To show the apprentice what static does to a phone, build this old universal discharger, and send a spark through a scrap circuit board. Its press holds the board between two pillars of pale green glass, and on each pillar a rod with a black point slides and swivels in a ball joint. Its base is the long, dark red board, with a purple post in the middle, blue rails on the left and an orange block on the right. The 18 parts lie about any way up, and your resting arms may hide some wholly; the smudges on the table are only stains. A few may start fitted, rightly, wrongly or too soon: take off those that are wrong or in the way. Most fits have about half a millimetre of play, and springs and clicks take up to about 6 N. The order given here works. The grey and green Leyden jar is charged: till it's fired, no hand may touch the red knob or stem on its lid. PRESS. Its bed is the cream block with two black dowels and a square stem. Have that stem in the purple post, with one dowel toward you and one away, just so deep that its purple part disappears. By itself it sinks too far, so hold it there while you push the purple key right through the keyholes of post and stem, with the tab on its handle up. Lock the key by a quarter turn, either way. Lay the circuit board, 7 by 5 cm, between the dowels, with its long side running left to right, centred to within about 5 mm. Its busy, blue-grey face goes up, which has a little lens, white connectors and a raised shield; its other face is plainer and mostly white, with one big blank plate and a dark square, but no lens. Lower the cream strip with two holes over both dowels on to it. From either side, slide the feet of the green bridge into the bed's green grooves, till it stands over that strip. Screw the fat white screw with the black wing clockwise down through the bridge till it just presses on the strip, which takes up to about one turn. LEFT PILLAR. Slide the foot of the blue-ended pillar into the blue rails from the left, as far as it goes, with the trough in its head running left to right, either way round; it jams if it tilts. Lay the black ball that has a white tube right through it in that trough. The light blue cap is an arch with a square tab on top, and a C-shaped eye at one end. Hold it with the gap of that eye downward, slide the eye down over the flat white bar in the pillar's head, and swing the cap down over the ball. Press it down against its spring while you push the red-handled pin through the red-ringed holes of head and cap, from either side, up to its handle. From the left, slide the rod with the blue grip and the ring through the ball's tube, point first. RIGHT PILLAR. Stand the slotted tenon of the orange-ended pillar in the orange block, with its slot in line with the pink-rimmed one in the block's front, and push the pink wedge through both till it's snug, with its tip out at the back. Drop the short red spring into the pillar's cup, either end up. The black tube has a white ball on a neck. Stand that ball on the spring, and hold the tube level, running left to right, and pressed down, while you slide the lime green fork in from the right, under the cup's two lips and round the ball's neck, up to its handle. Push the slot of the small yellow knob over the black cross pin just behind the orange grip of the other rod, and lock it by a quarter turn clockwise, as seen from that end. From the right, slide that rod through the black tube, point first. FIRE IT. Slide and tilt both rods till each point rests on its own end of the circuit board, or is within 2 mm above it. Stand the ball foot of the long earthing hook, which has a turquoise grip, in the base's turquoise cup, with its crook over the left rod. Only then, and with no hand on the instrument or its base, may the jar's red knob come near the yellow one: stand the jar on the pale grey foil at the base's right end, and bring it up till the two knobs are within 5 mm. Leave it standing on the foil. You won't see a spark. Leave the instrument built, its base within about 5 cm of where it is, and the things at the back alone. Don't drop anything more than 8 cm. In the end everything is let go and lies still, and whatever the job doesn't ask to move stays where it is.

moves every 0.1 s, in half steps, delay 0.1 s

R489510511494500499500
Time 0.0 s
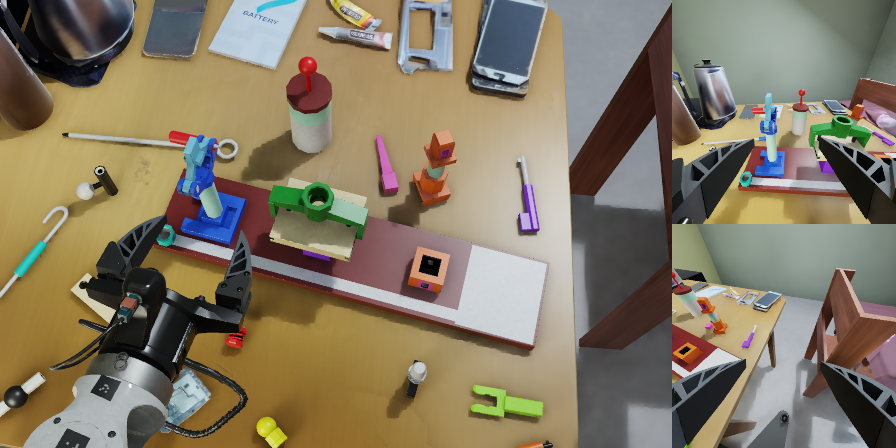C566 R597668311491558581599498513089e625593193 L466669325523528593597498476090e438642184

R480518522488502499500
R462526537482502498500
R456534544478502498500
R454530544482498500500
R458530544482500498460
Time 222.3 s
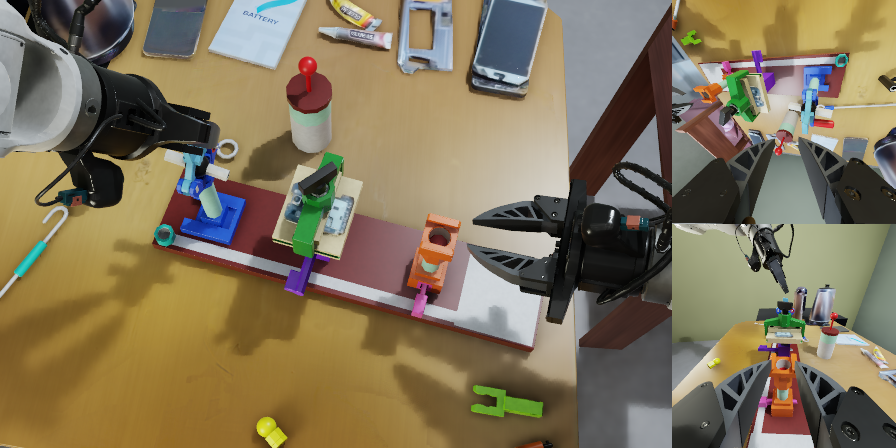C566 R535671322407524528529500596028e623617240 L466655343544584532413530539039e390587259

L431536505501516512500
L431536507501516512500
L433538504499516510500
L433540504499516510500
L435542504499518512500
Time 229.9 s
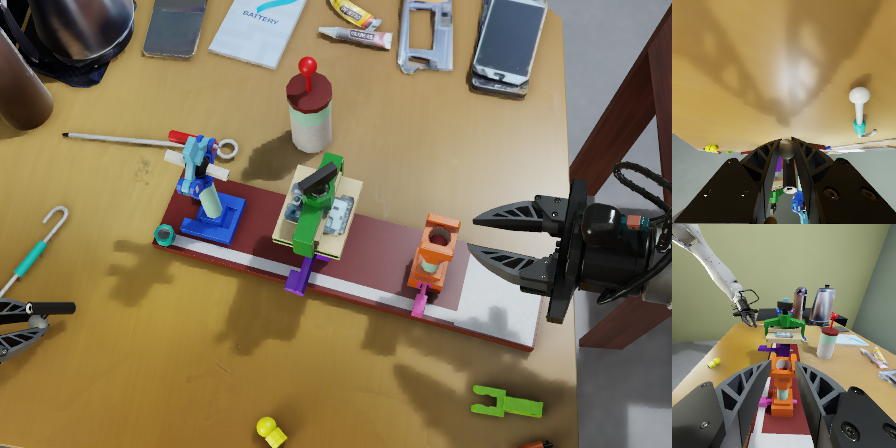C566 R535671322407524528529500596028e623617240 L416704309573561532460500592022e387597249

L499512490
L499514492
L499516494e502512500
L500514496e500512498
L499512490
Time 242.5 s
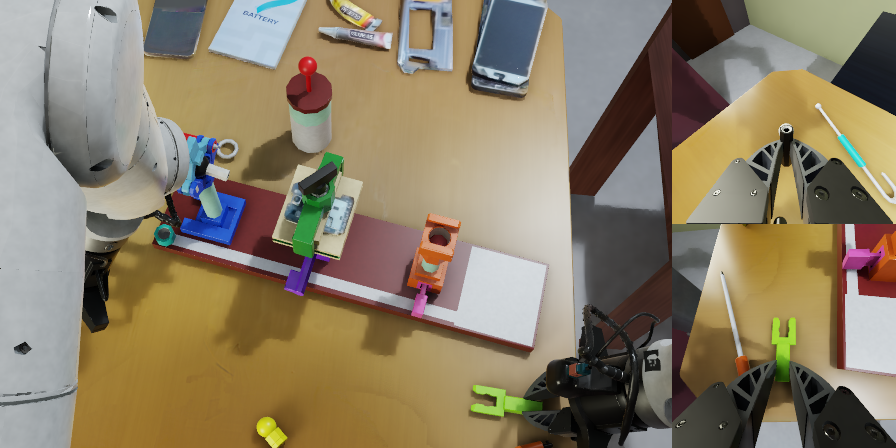C566 R555708285451587505517504598015e628609230 L418698308449580468448501585014e462570300

hold
R500488500 L516486502500502496490
R500476500 L530470503501504494490
R498450524502502500490 L555444509503510488490
R495432548504506500490 L573428511504514484490
R491422575506506503490 L581420516506516482490
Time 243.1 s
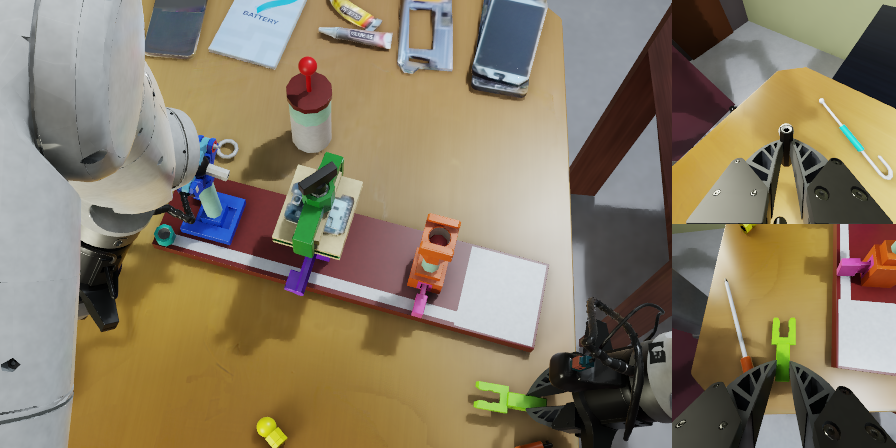C566 R555702287452588505519505598015e628607231 L425691307453583470451504587014e464563297

R490422585506506503490 L583420516506516482490
R487420595506508503490 L585422516506518480490
R485420593506508503490 L587424516506520478490
R483424593508506503490 L589428517506520476490
R482428587506506503490 L591432517506520476490
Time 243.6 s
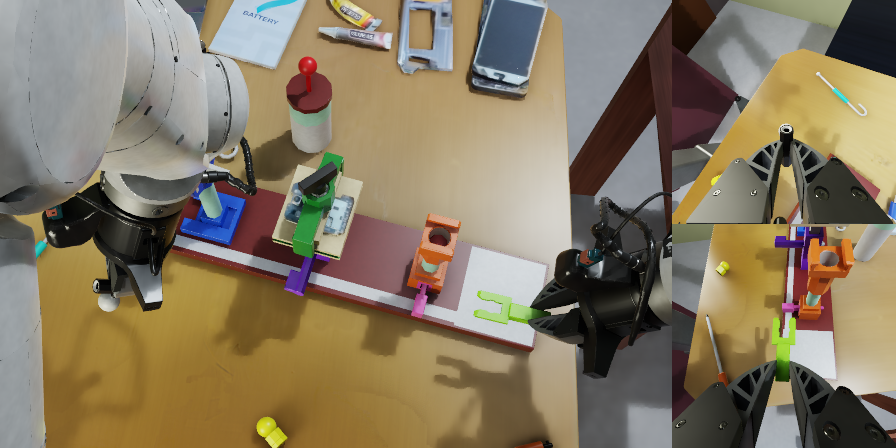C566 R553684307452587511526502597015e627608238 L447673309465591478466510594014e467544285

R480452556504504502490 L581444516506520478490
R481474530 L571456515506518480490
R485488515 L565464512506516482490
R489488511 L569470513506516480490
R493492505 L573474513504516478490e477486486
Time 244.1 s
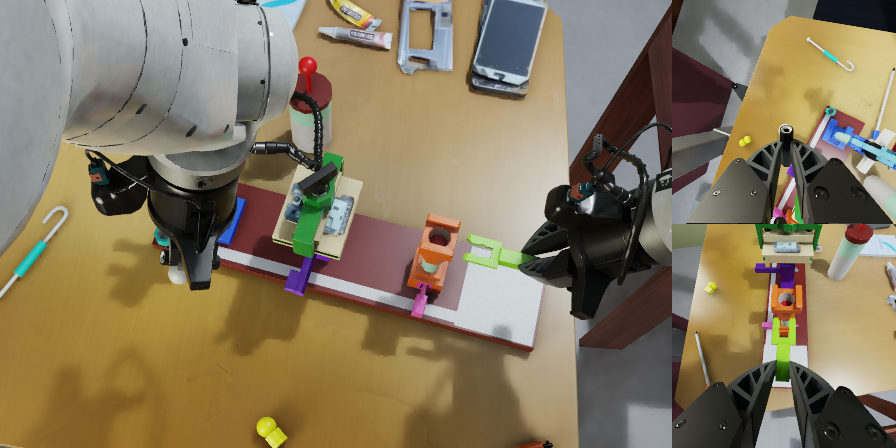C566 R550677317452587513528501596015e624609245 L466661312479597486483511598014e466534275

R498494504 L571476513504516480490e477490492
R498494502 L573482517504516480490
R496494502 L575486517504518480490
R496494502 L573490517504516480490
R498494502 L573496515504516480490
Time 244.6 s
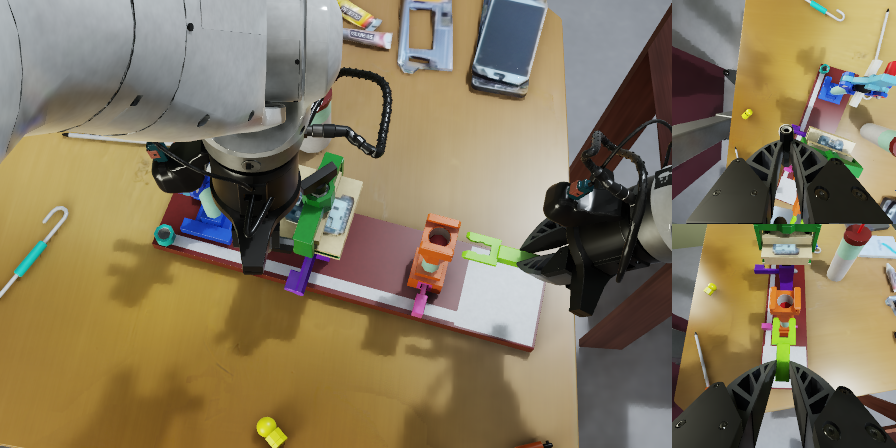C566 R550677318452587513528501596015e624609245 L484657315494599490499510600014e463533274

R498496502 L575500515504516482490
L575502517504514482490
Re502490502 L575506517504514482490
Re502490500 L575508517504514484490
R502502498 L575510515502514484490
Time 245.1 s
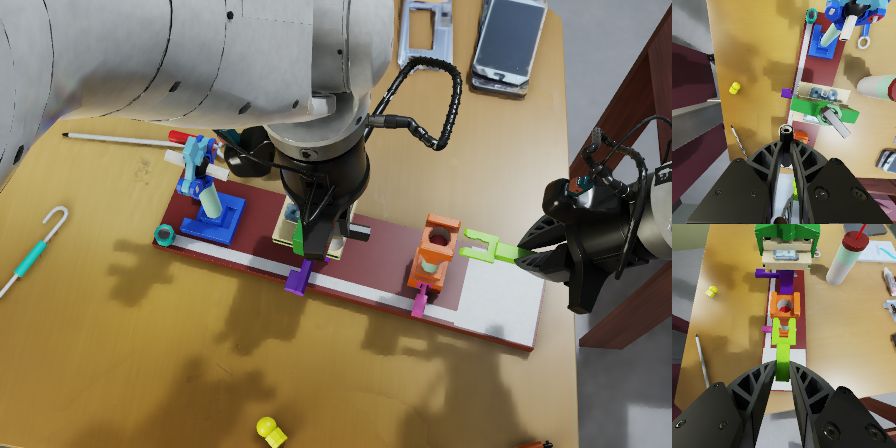C566 R549675318451586514528500596015e624608246 L502658318509599492513506599014e463536277

R502502498 L575510515502512484490
L571512517503512486490
L565512514503510488490
L545508510503508492490e502522520
L537510508501506494490e500520518
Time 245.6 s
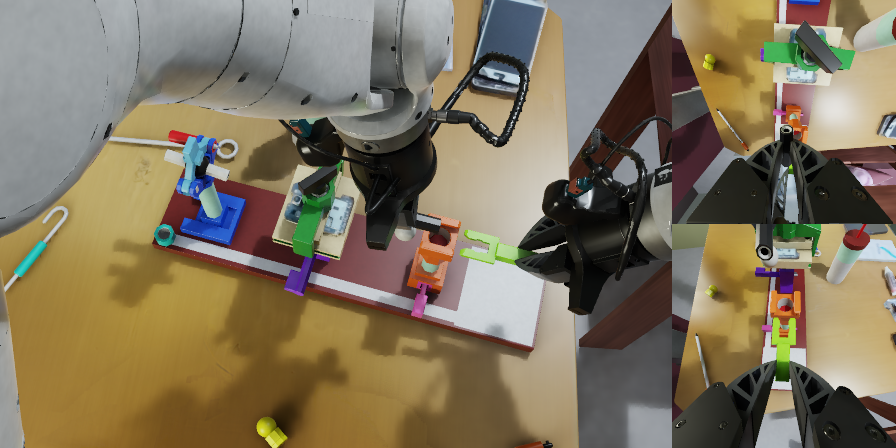C566 R549676318452586514528500596015e624608246 L519661321520598492524503597014e467541283

L535510509501504492490
L531510507501504494490
L525508506502504496490
L524506506
L518506506500502496490
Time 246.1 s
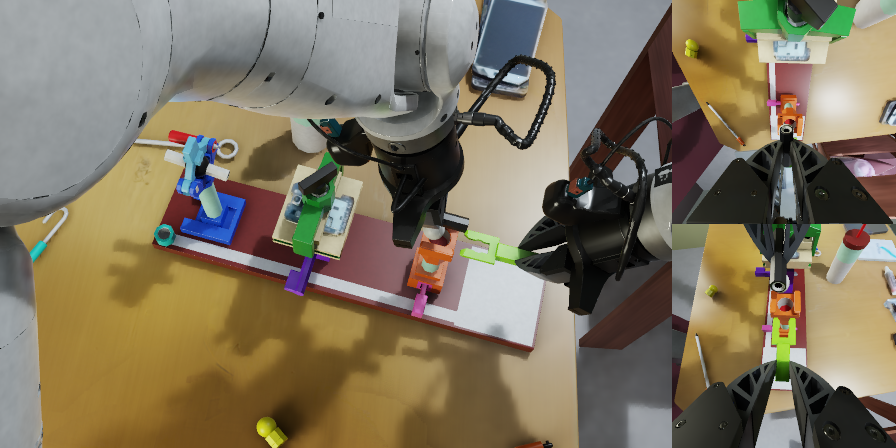C566 R549676318452586514528500596015e624607246 L526663323523597492527501596014e468545286

L514504503
L508504503
L506506505
L506508505
L506510503
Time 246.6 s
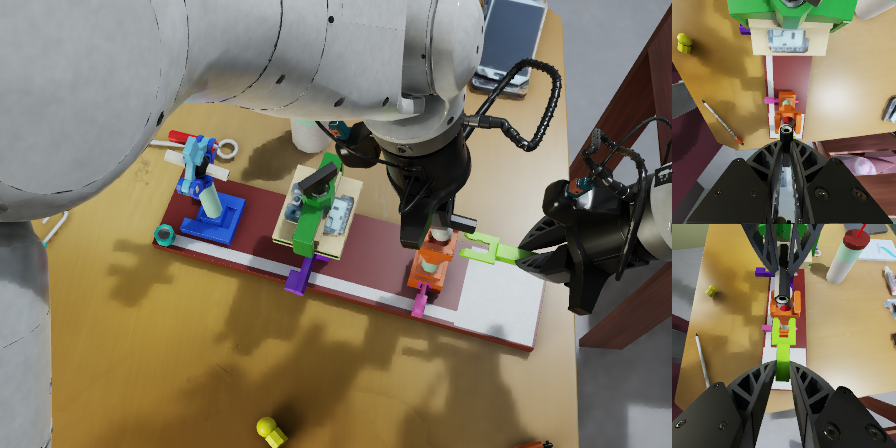C566 R549676318452586514528500596015e624607246 L527665323525597492528501596014e469547287

L506506505
L504502504
L502498504
L502498504
L502498504
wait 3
L498504502500500496490
L496506502499500494490
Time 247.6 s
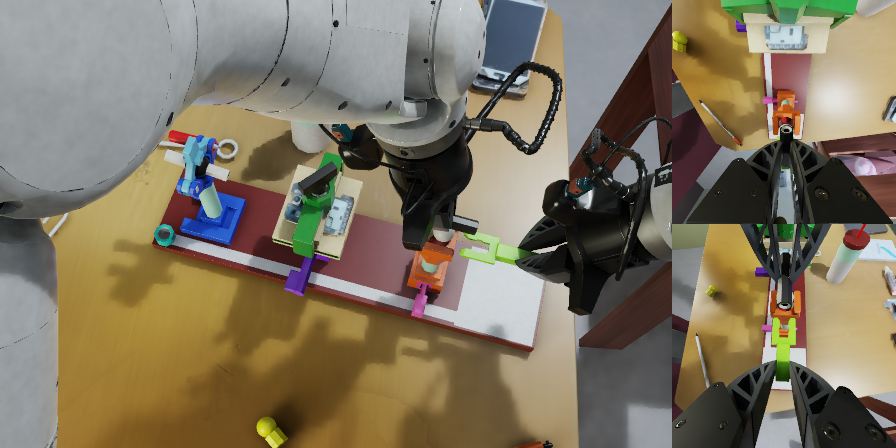C566 R549676318452586514528500596015e624607246 L528666324526596492528500596014e469548288

L492510497
L494510495
L498514496
L498516498
L496512498
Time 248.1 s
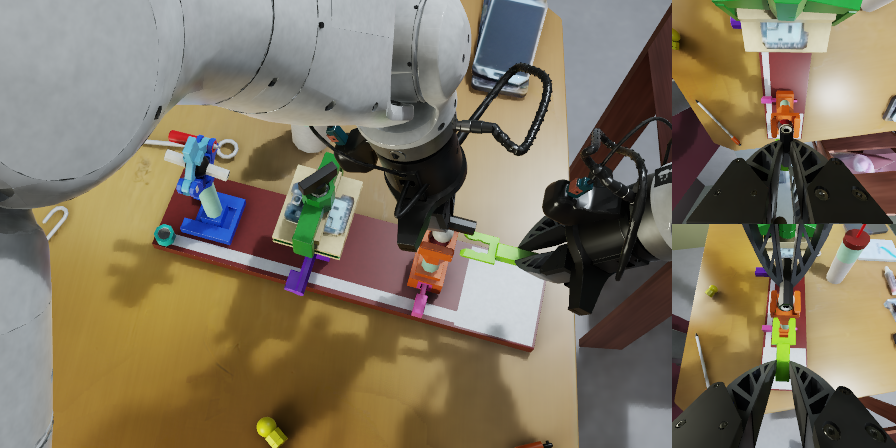C566 R549676318452586514528500596015e624607246 L528668324528596492528500596014e468549289

L498512500
L498514500
L498514498
L500514498
L500514500
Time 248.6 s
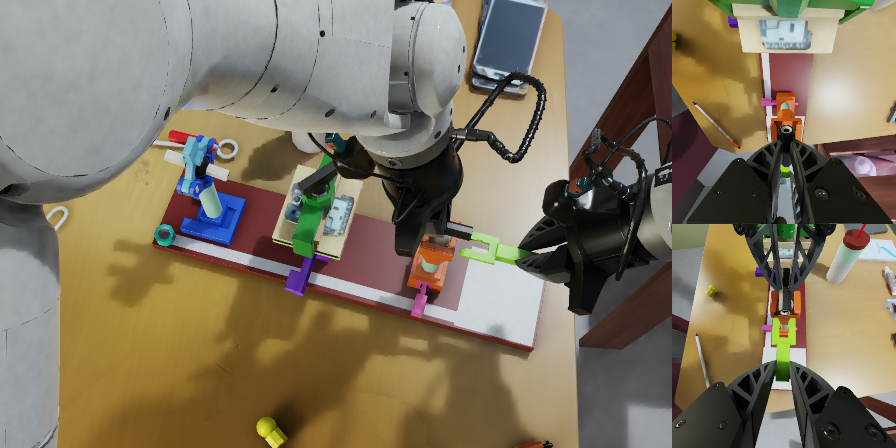C566 R549676318452586514528500596015e624607246 L528671324528596491528500596014e468551290

L500512500
L500510500
L498510498
L498508498
L498504500
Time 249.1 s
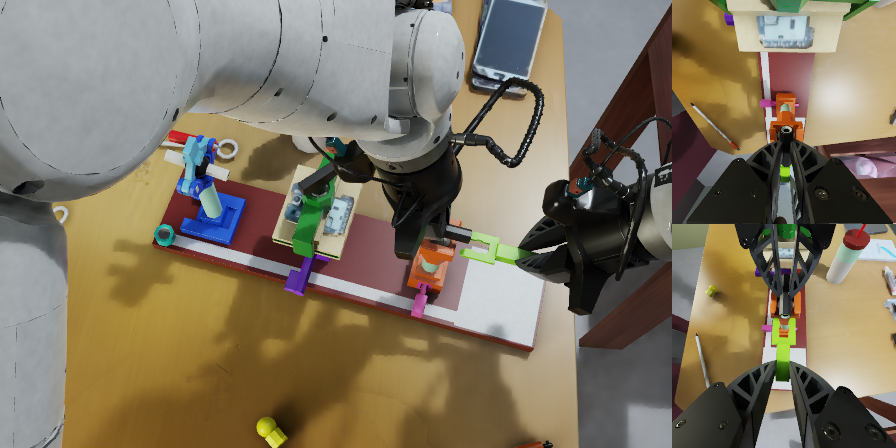C566 R549676318452586514528500596015e624607246 L528673324528596491528501596014e469552291

L498504500
L498504498
L498504498
L498504500
L498504500
L498504498
R498500500498502498490 L498504498
R496500502496502498490 L498504500
R492500501 L498504500
R492502501 L498504498
R490502501 L498504498
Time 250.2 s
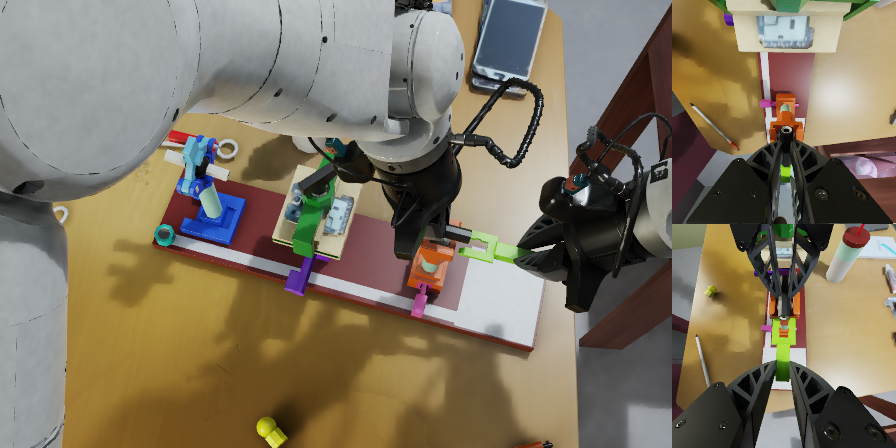C566 R549676318453587513528501596015e624608247 L528673324528596491528501596014e469552291

R488500503 L498504500
R488500503 L498504500
R492500503 L498504498
R492500503 L498504498
R490500503 L498504500
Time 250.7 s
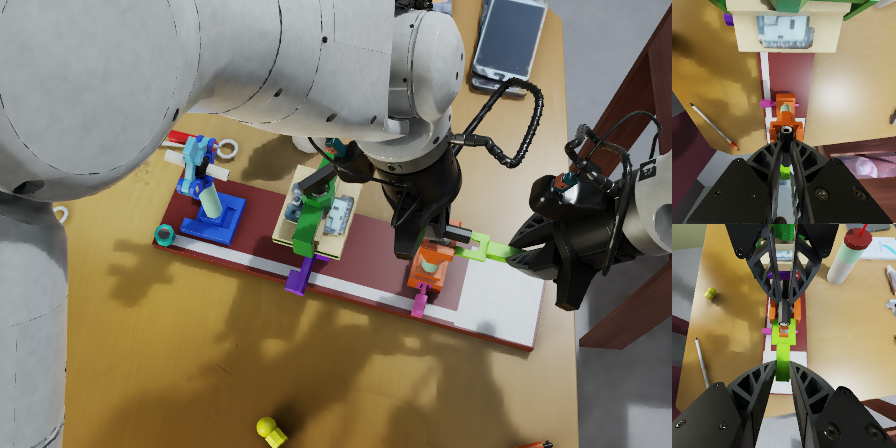C566 R546676318453587513528501596015e623608248 L528673324528596491528501596014e469552291

R487500505 L498504500
R490500503 L498504498
R490500503 L498504498
R490500503e497492512 L498504498
R488500503e497492514 L498504498
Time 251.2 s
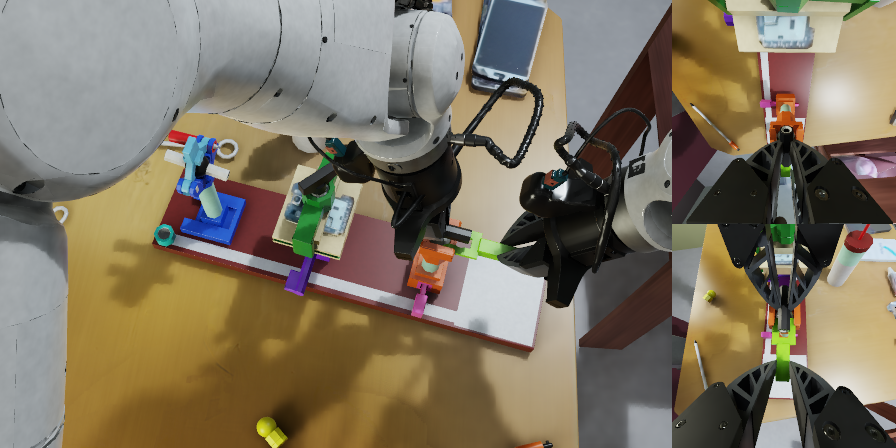C566 R544676319453587513529502596015e622609250 L528673324528596491528501596014e469552291

R492500501
R492500503
R490500503
R488500503
R490500501
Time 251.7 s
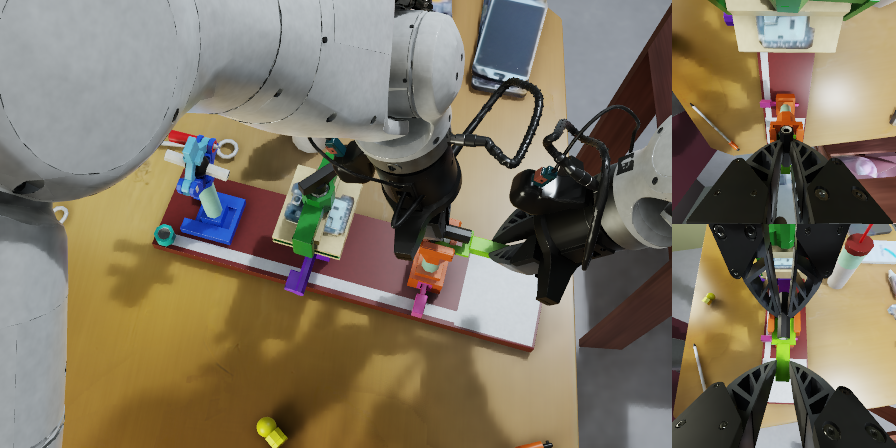C566 R542676320453587513529501596015e621608252 L528673324528596491528500596014e469552291

R490500503
R490500503
R488500503
R492498503
R492498503e497490510
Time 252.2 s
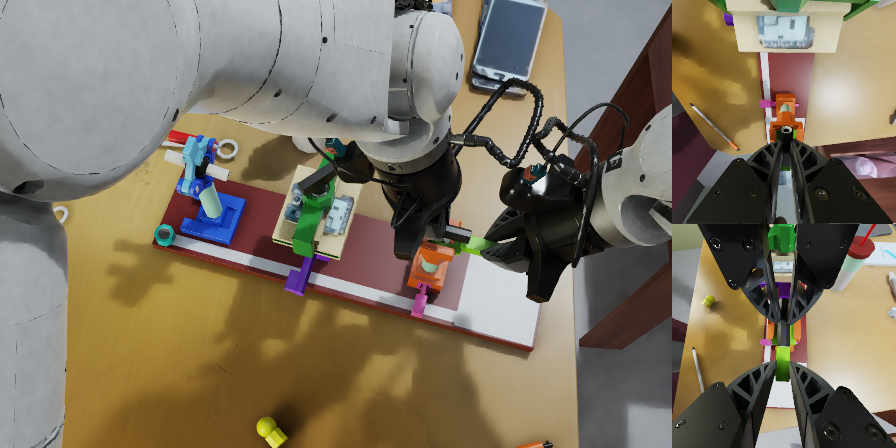C566 R540676320453587513529501596015e621608253 L528673324528596491528500596014e469552291

R492500503e497488510
R494500501
R496500500
hold
hold
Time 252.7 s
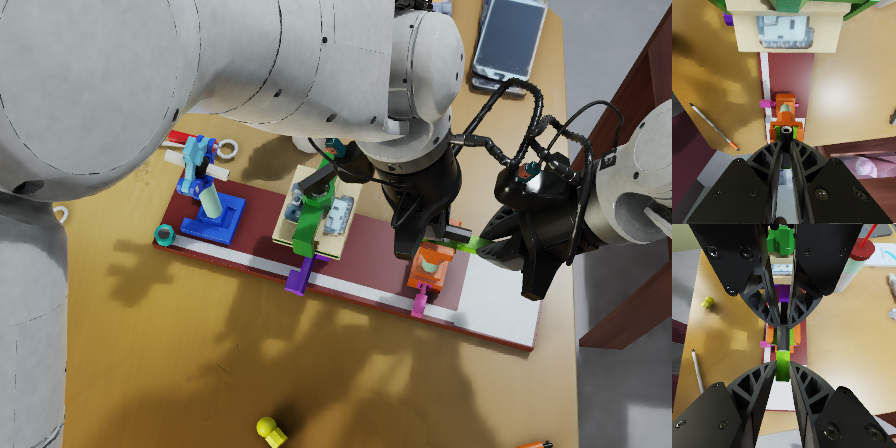C566 R539676321453587513529502596015e620607255 L528673324528596491528500596014e469552291

hold
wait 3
R498498500500500502514 L500504498500500500514
R498500500500500502510 L500504498500500500510
R500500500500500500508 L498504498498500500508
L498502496
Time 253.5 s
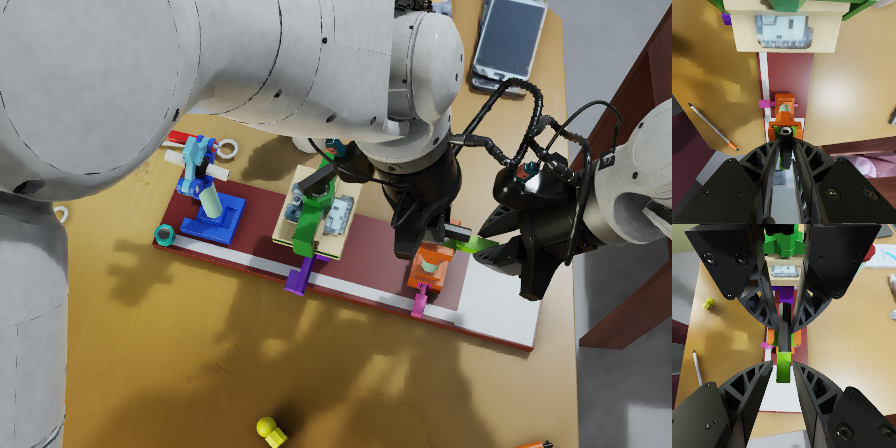C566 R539676321452587512529502596025e620607255 L528673324528596492528500596023e469552291

hold
hold
R510484499 L496488502
R518470498 L492474503
R524460498 L480460498500502498500
R524460496 L473452493500506496500
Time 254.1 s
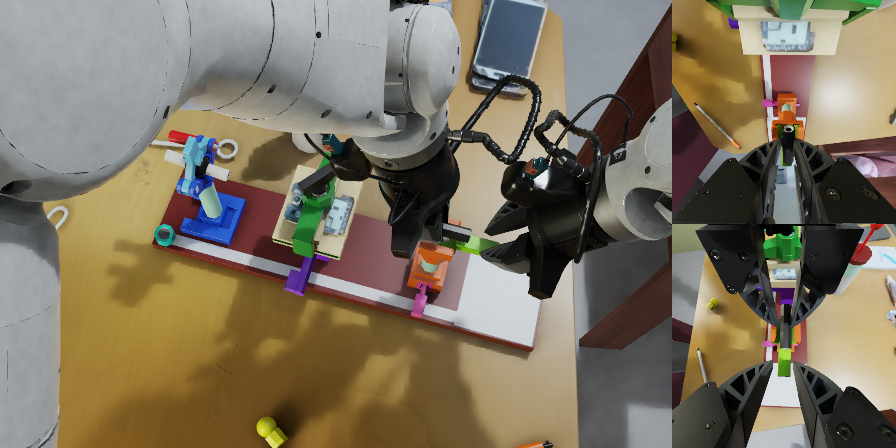C566 R540672320452587512528502596025e621606254 L526670323528595490528501596023e467551290

R516476498 L458468476497512492514
R508492501 L450486461493516489514
L445498450491514491508
L448502453493514489500
Re502486502 L446506453493516487500
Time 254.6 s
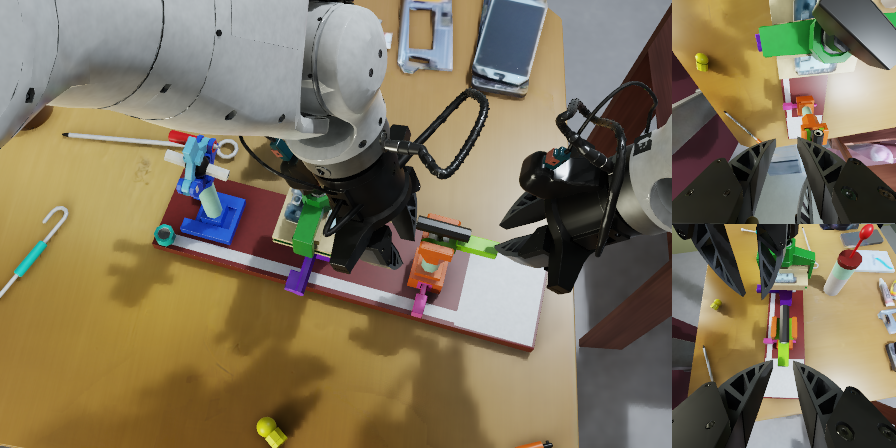C566 R543668320452587513528502596025e622604252 L516666314534592482541503591037e457546288

Re502486502 L444508452493516489500
R504502498 L465506470495508493500
L469512471495508493500e462510502
L460520460495514489500
L451526449491514489500
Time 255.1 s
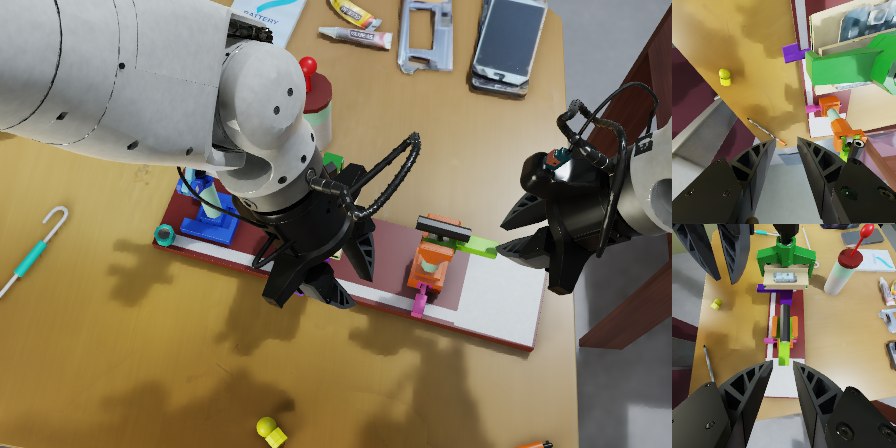C566 R543668320452587513529502596025e623602252 L505668305538589473552503585037e447546287

L467518467493508493500
L471524471495506493500
L463534464495510491500
L454542453493512491500
L471528469494508495500
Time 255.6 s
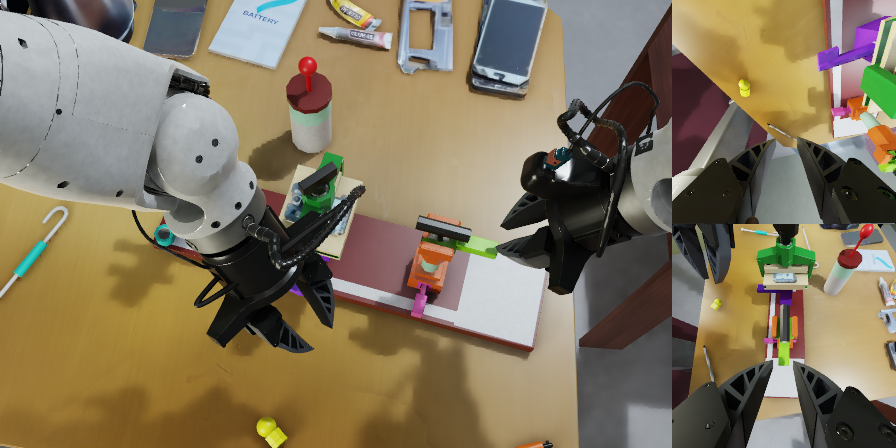C566 R543668320452587513529502596025e623602252 L495675295541584465561502579037e439551289

Re500488504 L475532471494506495500
Re500486504 L471544469495510493500
L461556462493510493500
L476536476494506495500
L478538478494506495500
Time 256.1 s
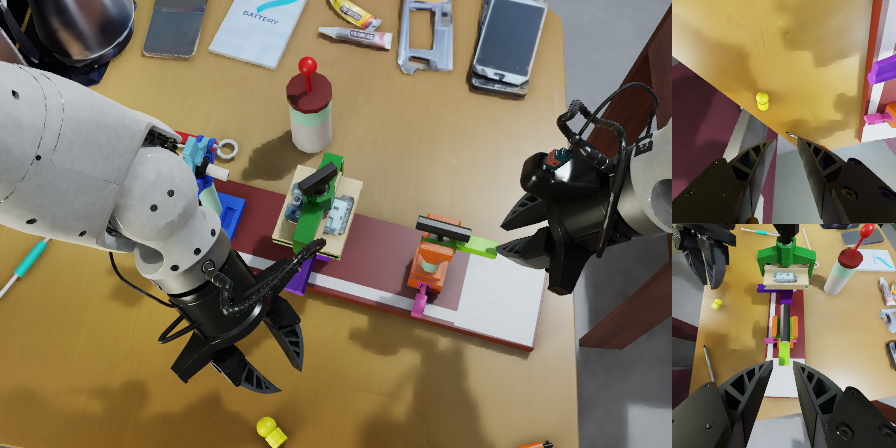C566 R543668319452587512529502596025e623600252 L487685287542580458568503573037e436560293

L478542480497508494500
L476546476494506495500
L482538482496504496500
L485530487498504498500
L489524489
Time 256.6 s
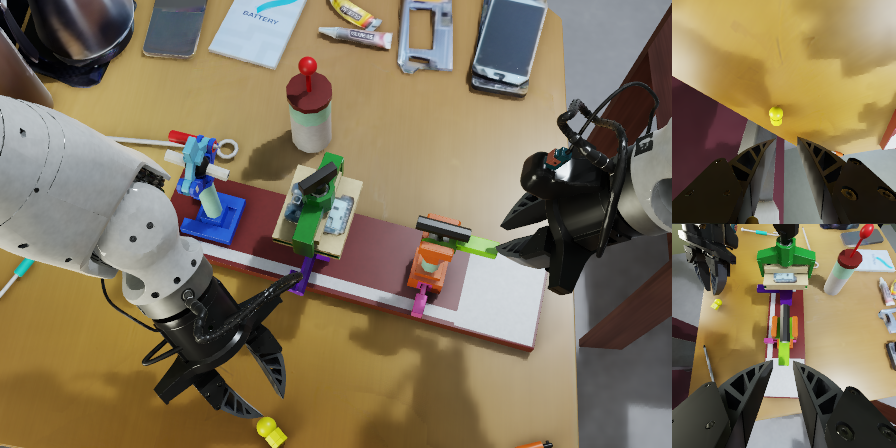C566 R543668320452587513529502596025e623600252 L482694283543577453573501569037e433569296

L493518491498502498500
L493516493
L494514495498502498500
Re500488504 L496512496
Re500486504 L496510498
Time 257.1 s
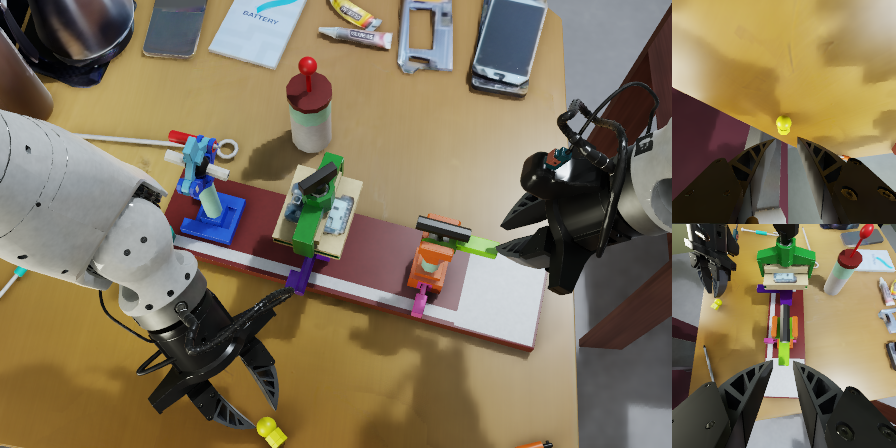C566 R543668320452587513529502596025e623600252 L480699281543576451574501567037e433573297

L496510496
L496510498498502498500
L498508498
hold
Le490502497
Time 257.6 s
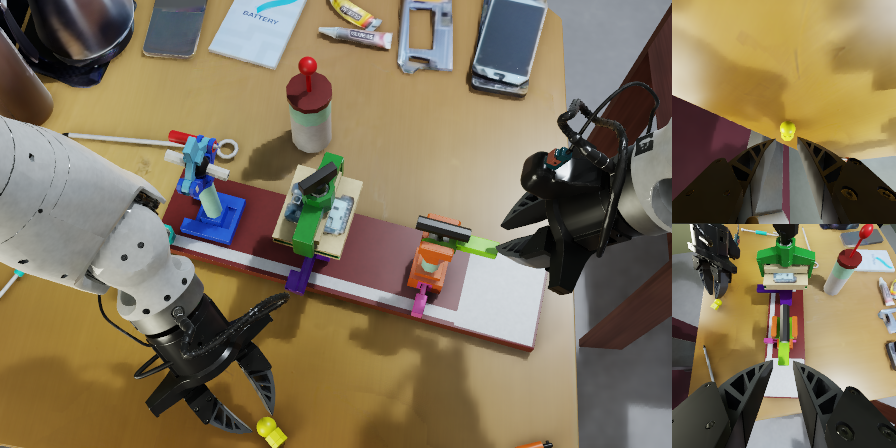C566 R543668320452587513529502596025e623599252 L479701280543575450575501566037e433575298

Le490500497
hold
hold
hold
L507512493
L511522487
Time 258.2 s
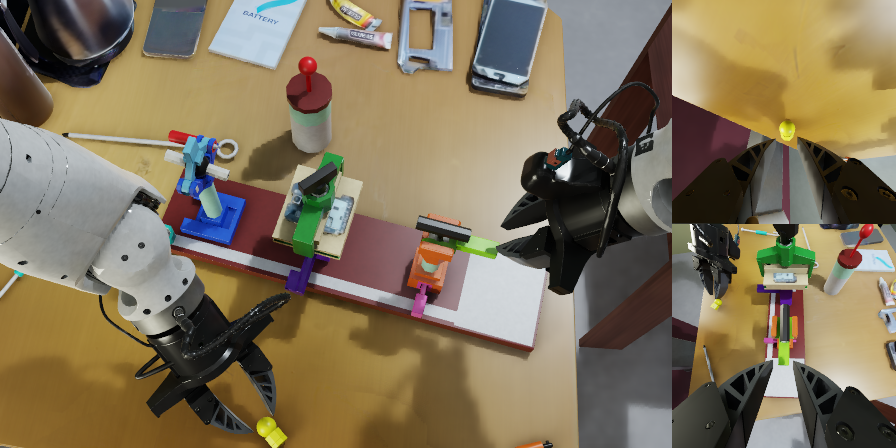C566 R543668320452587513529502596025e623598252 L480701280543575450575501566037e432576298

L514524483500500500500
L511520487
L509516489
L505508494
L505506494
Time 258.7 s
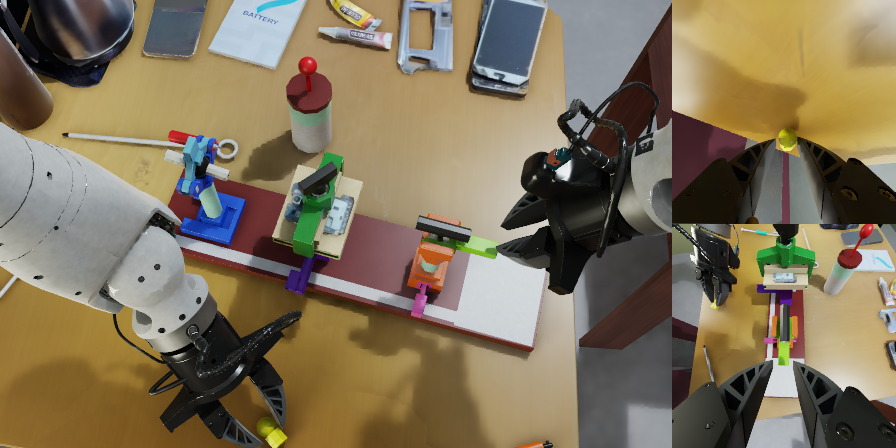C566 R543668320452587513529502596025e623598252 L482706277543575450575501566037e433580299

L507510495
L509512491
L507512491
L507508495
L502504498502500500464
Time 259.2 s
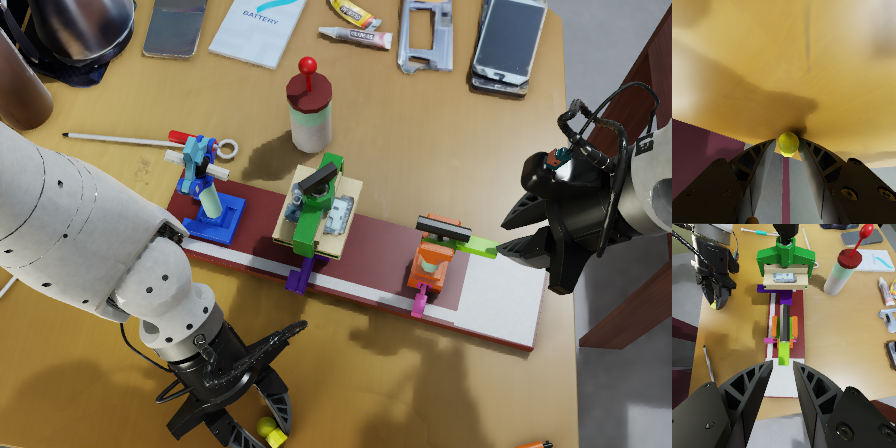C566 R543668320452587513529502596025e623598252 L483708275543575450575501566037e434582300

L502500500502500500464
L500498498500500500478
L500498500500500500481
L500498500500500500481
L500500500500500500481
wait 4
R501508488499496494500 L500478500
R504518474499492488500 L500456500
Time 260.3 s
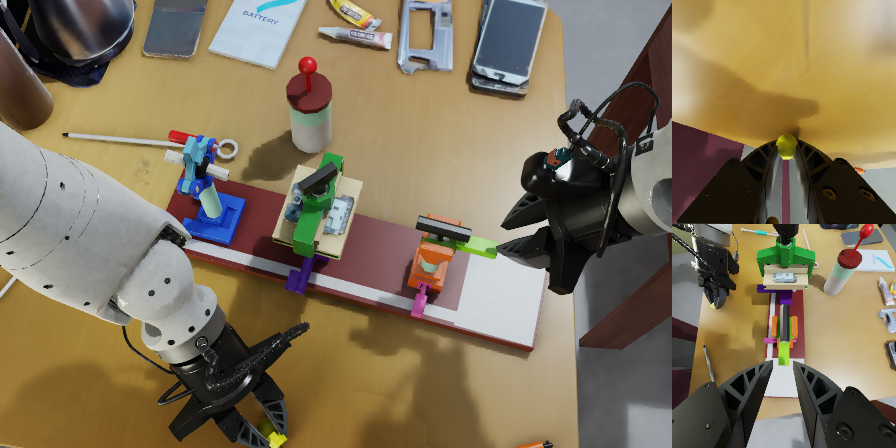C566 R543668319453587512528502596025e623598253 L484708275543576451575501566020e434582300

R502530454500486480500 L500466504
R504538440499482474500 L500488504
R500524456498488482500
R500524458498488482506
R507534448501484474506
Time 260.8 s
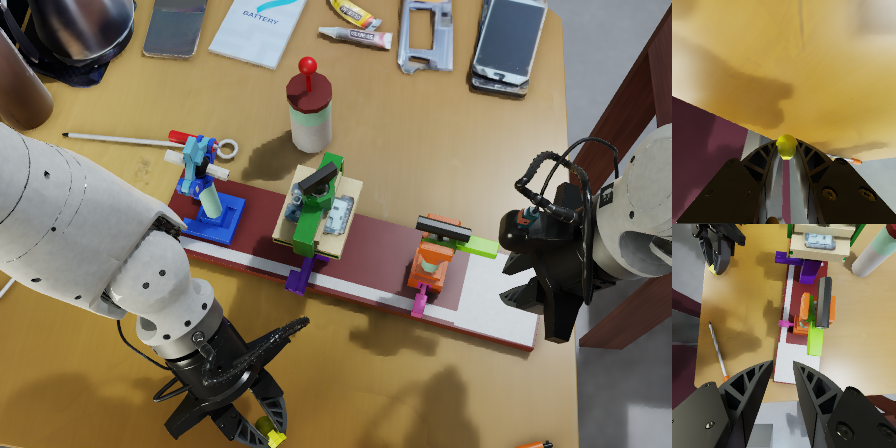C566 R545675309468594508519498598026e622597254 L484703275543576451575501566020e433577299

R498526454498486482500e490482519
R500526454498486482500e488478525
R509534451501484472500
R502528454498486480500
R498526456500486482500
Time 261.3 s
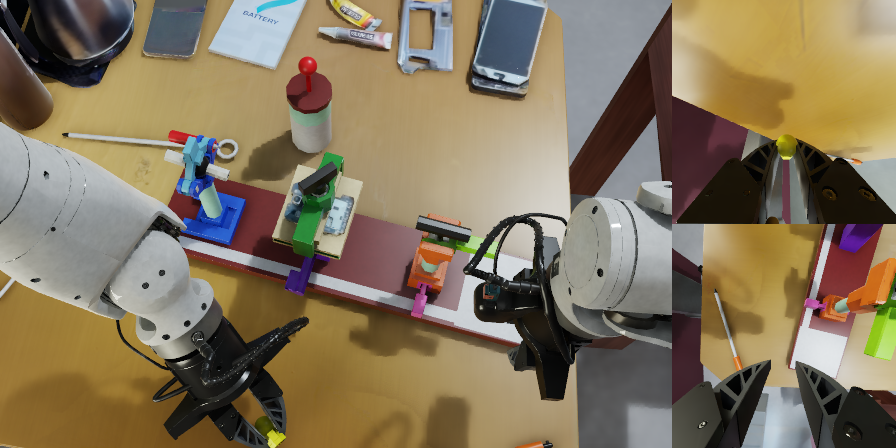C566 R546683297487599504506496600030e619594260 L484703275543576451575501566020e433577299

R507532448501484474500
R506526454498486480500
R512526459498486478500
R509532451499484474500e413442572
R508526455498484478500e420456561
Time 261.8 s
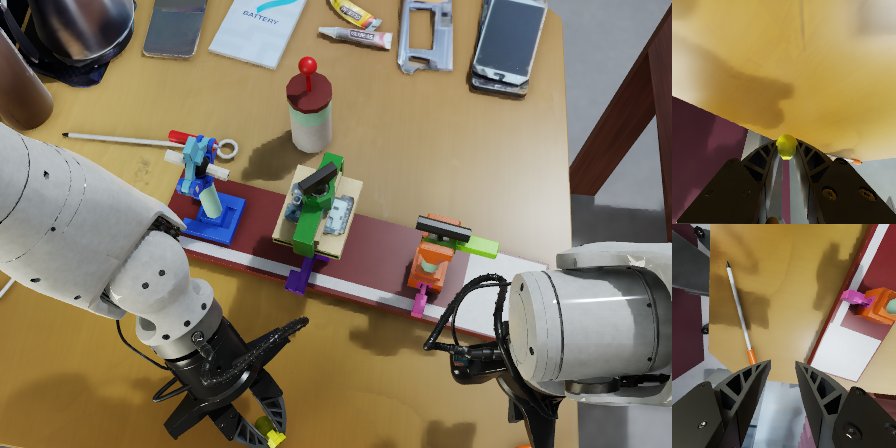C566 R547690287504600504496496600030e608583271 L484703275543576451575501566020e433577299

R509522465500486482500
R507520469500490484500
R503520466497490486500e430488539
R503516474499490488500e437490532
R504512480501492488500
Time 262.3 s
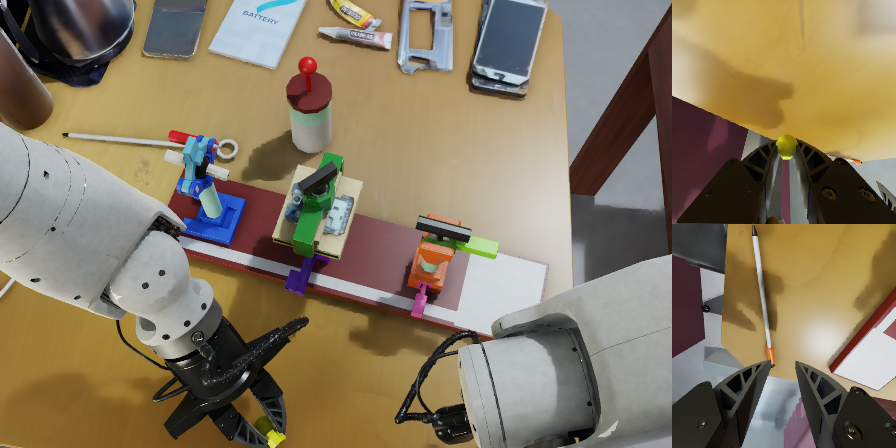C566 R549695278519598504486498599030e591577283 L484703275543576451575501566020e433577299

R501506488501496494500
R497506488498496496500e461486512
R497506492498496496500e448478515
R505506494501494494500
R505506494501496494500
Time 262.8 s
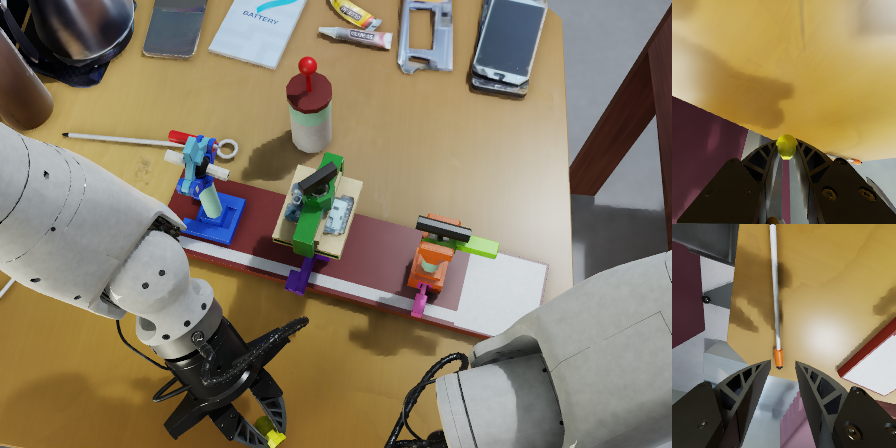C566 R549697275524597505482500598030e581575287 L484703275543576451575501566020e433577299

R501506488501496494500e451486511
R499506488e439480510
R504504496500496496500
R504502498
Re484494502
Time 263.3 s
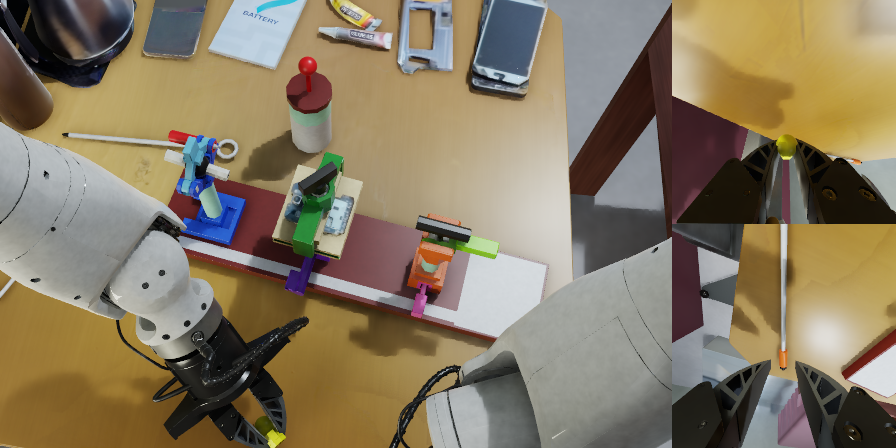C566 R549698273527596506480500598030e573573289 L484703275543576451575501566020e433577299

Re486494501
hold
hold
hold
hold
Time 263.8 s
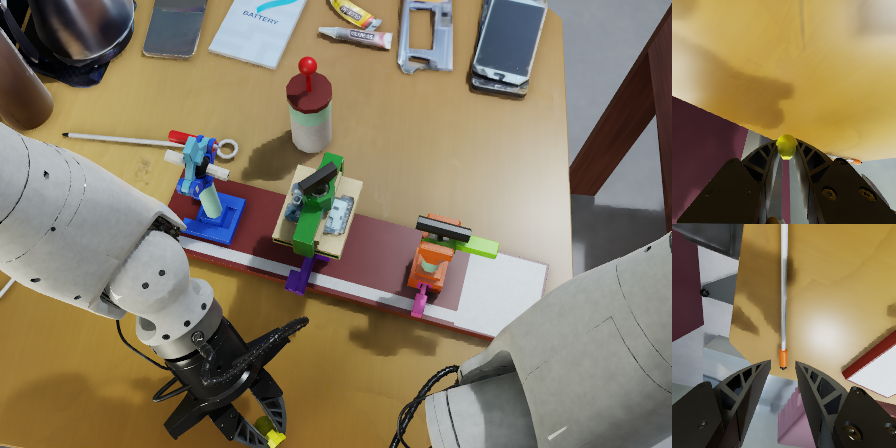C566 R550698273527596505480500598030e571572289 L484703275543576451575501566020e433577299

hold
R502516500
R506528501
R510532501500498498500e455508508
R508526501e443496507
R510518505
R508510503
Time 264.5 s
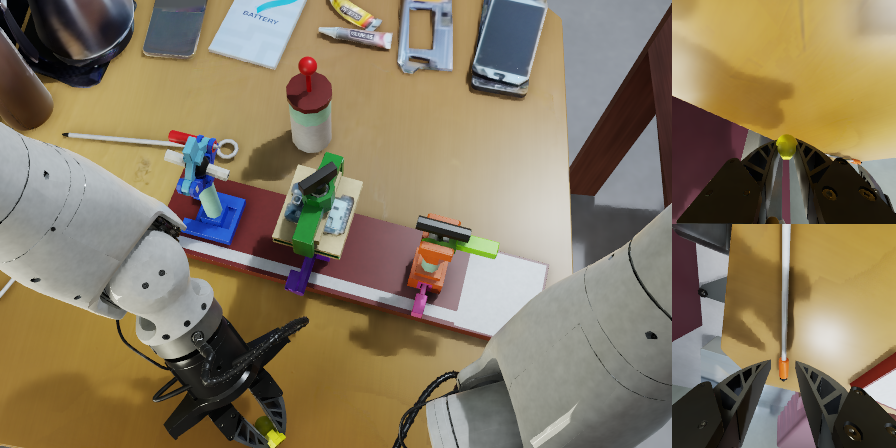C566 R551704273527596505479500598030e564574290 L484703275543576451575501566020e433577299

R504508500
R504510502e468494501
R504512502e462494500
R508508503
R506510501
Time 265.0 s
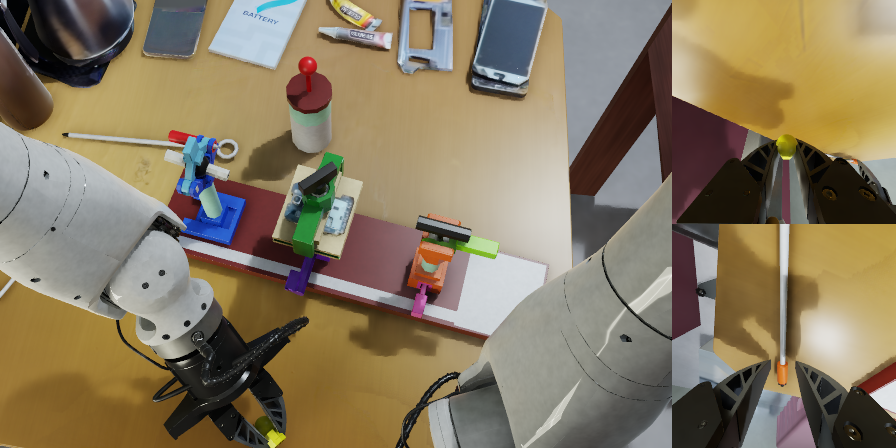C566 R551707273527596506479500598030e560574291 L484703275543576451575501566020e433577299

R504510500
R504506502502500500469
R502502502502500500469
R502500498500500500483e490498499
R502500498500500500488e490498499
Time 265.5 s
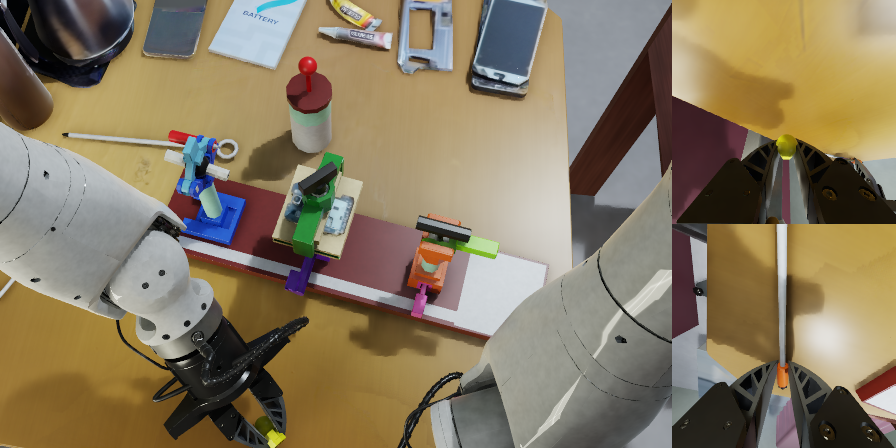C566 R552708274527596506479499598012e559575291 L484703275543576451575501566020e433577299

R502500498500500498488
R500500498500500498488
hold
hold
hold
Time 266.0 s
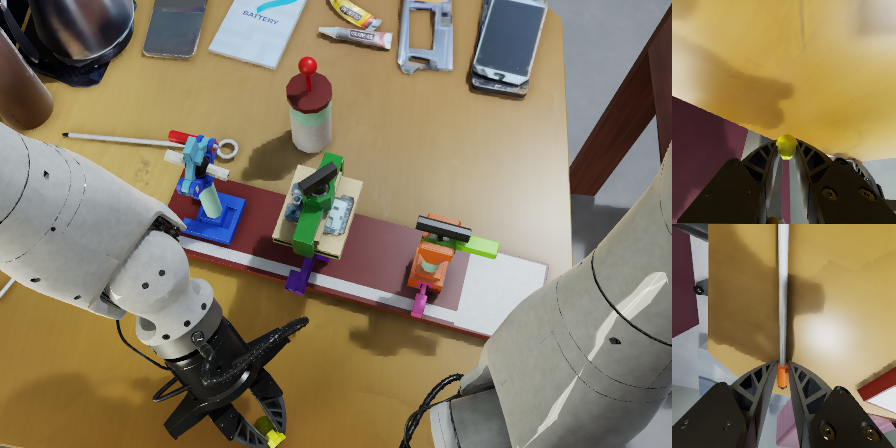C566 R552708273528596506479500598012e558574291 L484703275543576451575501566020e433577299

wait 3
R500488500
R500476500
R496466504497504510490
R491462507494510518490
R487468515494514525490
R483474514491516531490
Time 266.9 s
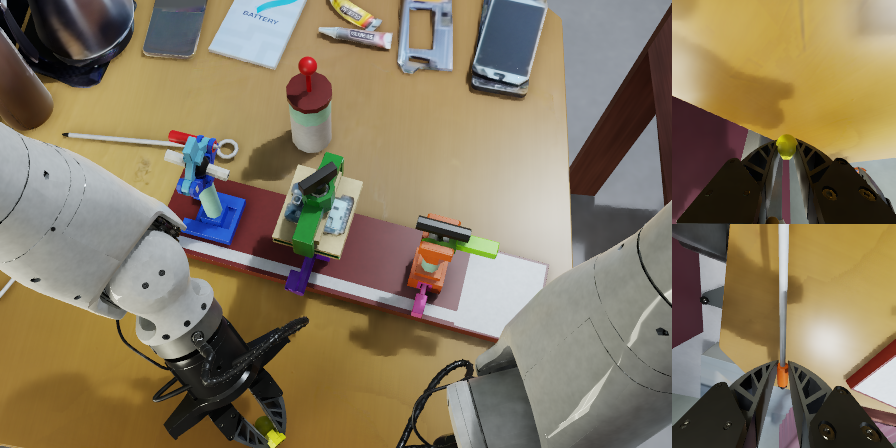C566 R549702274519598503483500598012e564567288 L484703275543576451575501566020e433577299

R486476517491518533490
R486478519493518533490
R486478519491518533490
R486478519491518533490
R488478521493518531490 L504496502494494495490
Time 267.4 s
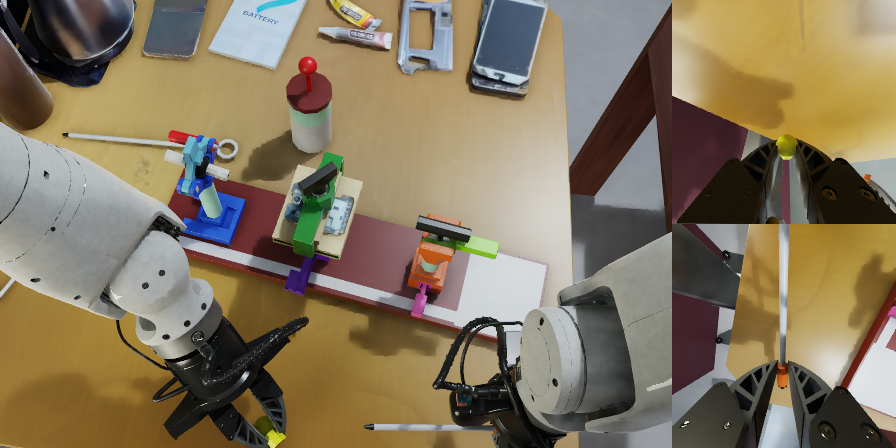C566 R543696278487599494495506600012e582560280 L484703275543576451575501566020e433578298

R486478519491518531490 L508492505491490493490
R484478519491518533490 L511488509483484490490
R486480521491518533490e567520468 L517484512477478486490
R486480519491518533490 L519484516475476484490
R484480519491518533490 L519484512475476484490
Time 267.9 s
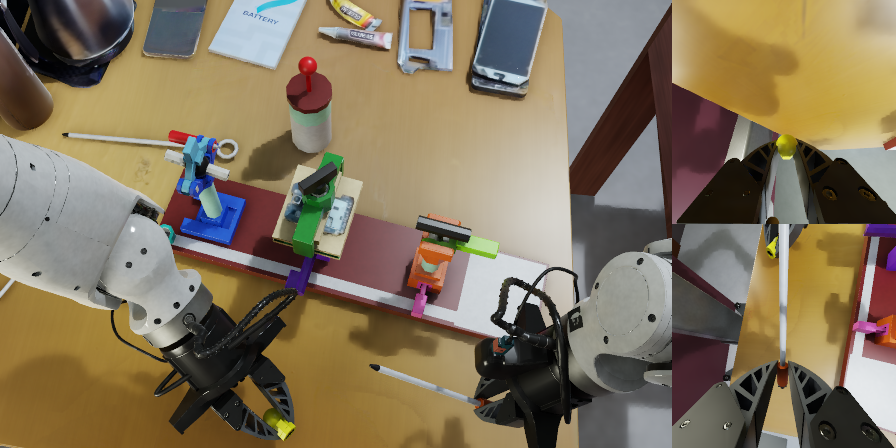C566 R537690283456589490507514599012e597562273 L487699277557564448565504576020e430581298

R484480517491518533490 L519484512475476486490e463546486
R484482519491518533490 L519484512473478485490e456550482
R484482517491518533490 L521482514475474484490
R482480516491518533490 L521484512475474484490
R480478518489516535490 L517484510475476484490
